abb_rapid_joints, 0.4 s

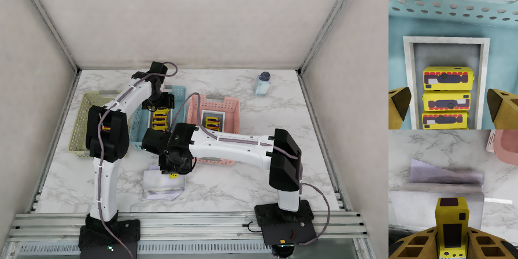R joints 68 112 97 -66 0 69, 162 74 117, 7 15 -99, -5 -99 -15, 25. L joints -22 131 111 -53 -3 -17, 482 113 56, 29 -7 -95, -9 -99 4, 78. Camera -118 41 856, 50 -7 -86, -11 -99 1
T_ROB_R: MoveAbsJ [67.9,111.8,97.0,-66.2,0.0,69.5], vmax, fine, tool0;
T_ROB_R: g_MoveTo 24.8;
T_ROB_L: MoveAbsJ [-21.9,131.2,111.4,-52.6,-3.4,-17.5], vmax, fine, tool0;
T_ROB_L: g_MoveTo 77.7;

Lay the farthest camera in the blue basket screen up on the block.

T_ROB_R: MoveAbsJ [68.3,112.4,98.6,-71.8,-0.5,70.1], vmax, fine, tool0;
T_ROB_R: g_MoveTo 17.4;
T_ROB_L: MoveAbsJ [-22.0,132.7,112.8,-51.1,-5.3,-16.2], vmax, fine, tool0;
T_ROB_L: g_MoveTo 76.6;
